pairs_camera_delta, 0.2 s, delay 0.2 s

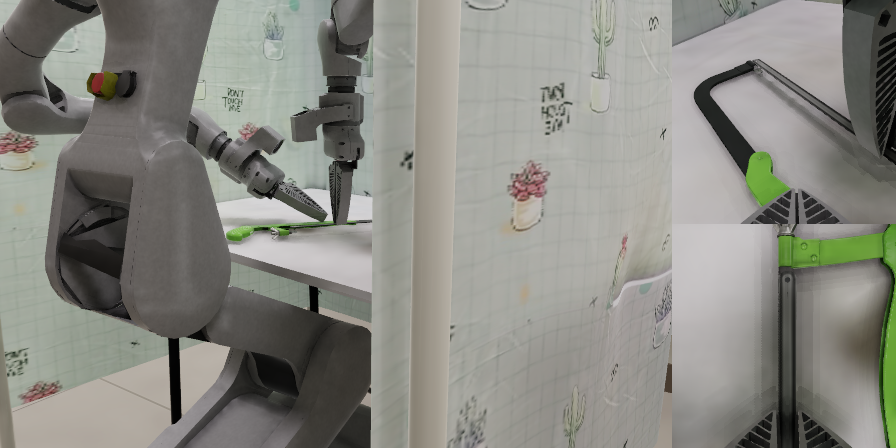R 8 -14 1269, -1 98 21, -32 -20 93, 10. L -33 -19 1347, 82 56 -12, -28 21 -93, 0. Camera 288, -1 -98 -21

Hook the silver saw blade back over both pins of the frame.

R: position x=+3 y=+2 z=-1 rotation rx=+0.1 ry=+0.3 rz=-0.2 grip=-6 | L: position x=-1 y=+2 z=+0 rotation rx=-0.2 ry=-0.2 rz=+0.3
